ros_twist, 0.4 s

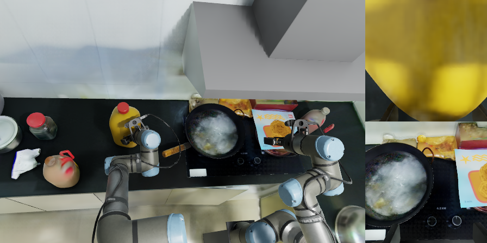R 378 -353 426, 49 2 -87, 0 -100 -2, 88. L 530 277 166, 49 30 -82, 52 -85 0, 88. Camera 14 211 1292, 46 -16 -87, -7 -99 14

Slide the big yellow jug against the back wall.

right_twist: {linear: {x: 0.000, y: 0.000, z: 0.000}, angular: {x: 0.00, y: 0.00, z: 0.00}}
right_gripper: {position: 0.088}
left_twist: {linear: {x: 0.051, y: 0.022, z: 0.006}, angular: {x: -0.01, y: 0.01, z: 0.12}}
left_gripper: {position: 0.088}
